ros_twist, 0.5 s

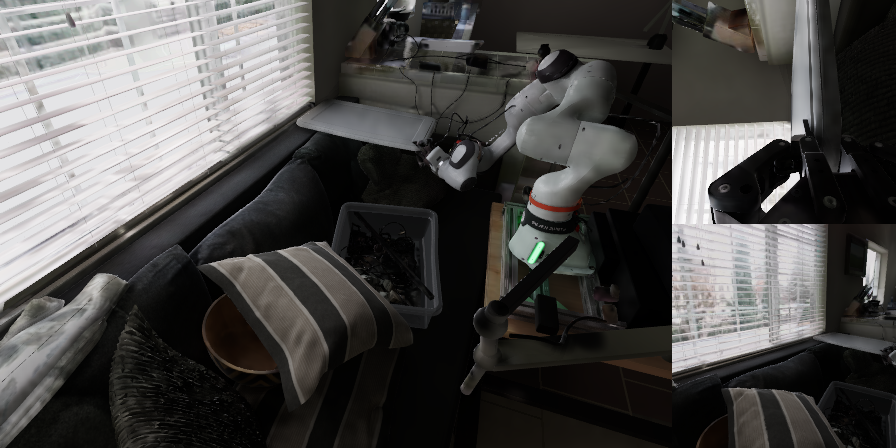R 462 -543 344, 73 -69 2, 7 4 -100, 15. Camera 219 1042 1080, 29 -75 -59, -93 -36 0

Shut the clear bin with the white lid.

twist: {linear: {x: -0.078, y: 0.024, z: 0.142}, angular: {x: -0.03, y: -0.02, z: 0.06}}
gripper: {position: 0.000}
